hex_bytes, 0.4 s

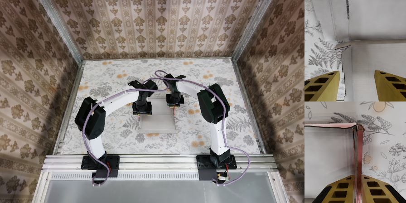R 106 923 503, -1 100 -1, 100 1 -1, 5. L -76 853 419, 2 100 0, 100 -2 -3, 44. Camera 946, -3 86 50, 100 3 0

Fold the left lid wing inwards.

800800800800800800FE77C980C8467F37F280D865
